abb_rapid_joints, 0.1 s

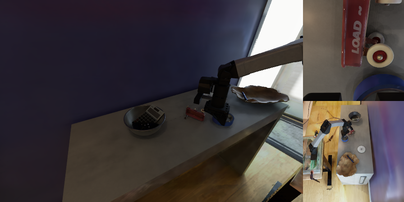R joints 34 144 118 -65 1 6, 355 244 28, -1 -2 -100, 47 -88 2, 10. Camera 129 759 431, 75 -41 -51, -50 -87 -3
MoveAbsJ [34.2,143.9,117.8,-65.0,0.8,6.3], vmax, fine, tool0;
g_MoveTo 9.9;

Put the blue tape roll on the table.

MoveAbsJ [34.1,144.1,117.2,-64.7,0.2,6.7], vmax, fine, tool0;
g_MoveTo 0.0;
